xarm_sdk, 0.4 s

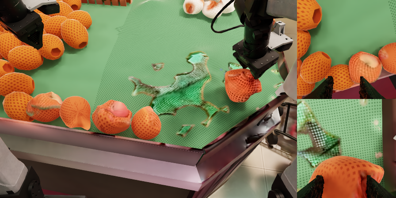R 374 -287 105, 13 -29 -95, -89 -45 1, 49. L 362 316 223, 17 2 -99, -59 -80 -12, 32. Camera -84 -8 559, 61 4 -79, 3 -100 -3
right.set_servo_cartesian([373.5, -287.2, 105.0, 179.3, -18.4, -63.1])
right.set_gripper_position(439)
left.set_servo_cartesian([362.2, 315.6, 223.3, -173.2, -6.9, -37.3])
left.set_gripper_position(293)

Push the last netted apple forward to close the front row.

right.set_servo_cartesian([338.7, -228.8, 92.2, 186.1, -14.2, -63.4])
right.set_gripper_position(436)
left.set_servo_cartesian([361.9, 315.5, 223.5, -173.2, -6.9, -37.3])
left.set_gripper_position(288)
